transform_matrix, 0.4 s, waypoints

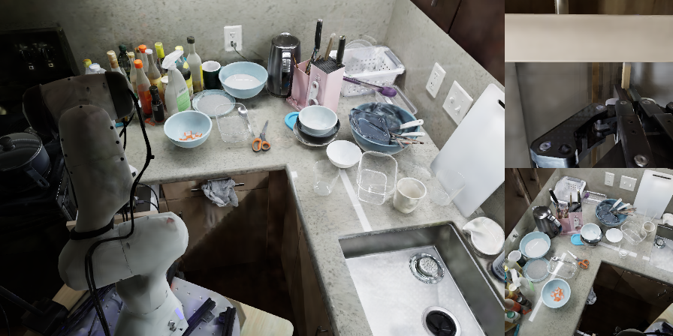R 313 339 -112, -3 -1 -100, -50 86 1, 5. Camera -285 -382 1015, 64 24 -73, 35 -94 0
matrix: -0.864 -0.502 -0.034 0.313 -0.502 0.865 -0.013 0.339 0.035 0.006 -0.999 -0.112; gripper: 0.005

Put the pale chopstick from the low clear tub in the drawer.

matrix: -0.866 -0.500 -0.018 0.312 -0.500 0.866 -0.008 0.334 0.019 0.002 -1.000 -0.110; gripper: 0.000
